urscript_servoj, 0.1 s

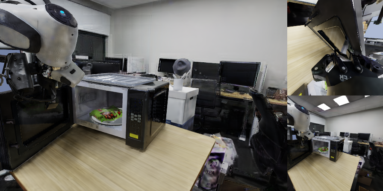R joints 4 -21 -24 -154 38 122 -30, 375 7 194, 10 62 -78, 17 76 63, 45. Camera 144 -597 373, 78 57 -24, 60 -80 6
servoj([0.0716, -0.3613, -0.4249, -2.6933, 0.6585, 2.1252, -0.5303])
rq_move(125)

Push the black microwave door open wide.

servoj([0.0909, -0.4780, -0.4208, -2.8148, 0.7721, 2.1735, -0.5579])
rq_move(126)
